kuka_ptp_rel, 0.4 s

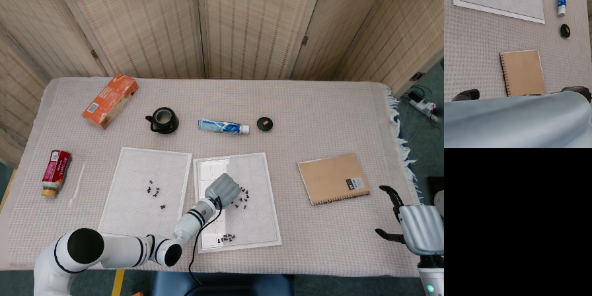R joints 2 -67 5 -88 -88 86 -5, 332 -424 196, 49 42 -77, 85 -5 52, 103, tips -17 69 145, -20 159 147, -29 79 93, -42 84 75, -56 85 63. L joints -75 -107 -4 -72 35 44 52, 418 -25 11, -10 -14 -99, 71 -70 3, 7, tips 5 100 110, 25 112 140, 24 81 82, 39 86 72, 57 83 68. Camera 208 -20 875, 42 1 -91, -2 -100 -2

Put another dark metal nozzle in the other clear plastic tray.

L: PTP_REL {A1 -0.20, A2 0.00, A3 -0.90, A4 -2.40, A5 -3.99, A6 3.28, A7 2.41}
L: GRIP(23.6)
L: SET_thumb({thumb_x 0.2, thumb_y -0.3, thumb_z 0.9})
L: SET_index({index_x 0.1, index_y 1.7, index_z 0.8})
